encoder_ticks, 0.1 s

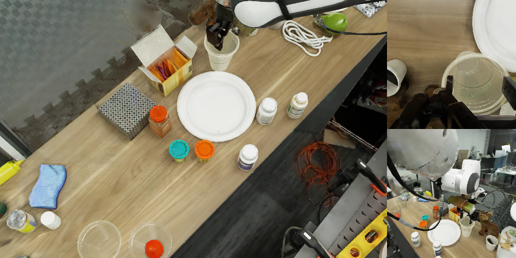R joints -44 54 45 -90 -45 124 14, 680 -105 135, -2 -1 -100, 0 100 -1, 58. Camera 289 415 989, 29 -29 -91, -71 -71 0
1542,2665,2554,1023,1534,3463,2208,58

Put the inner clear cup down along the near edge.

1566,2711,2530,1058,1517,3497,2211,58
